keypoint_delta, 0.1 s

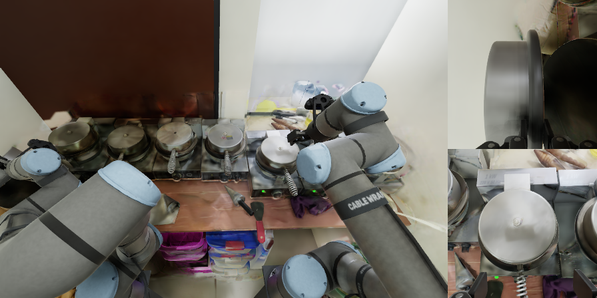R 297 481 510, -3 88 47, 100 1 4, 88. L -752 565 426, -83 50 25, 52 85 1, 19. Camera 895, 1 71 70, 100 -2 0

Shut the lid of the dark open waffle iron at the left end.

L534567498474461501490463501
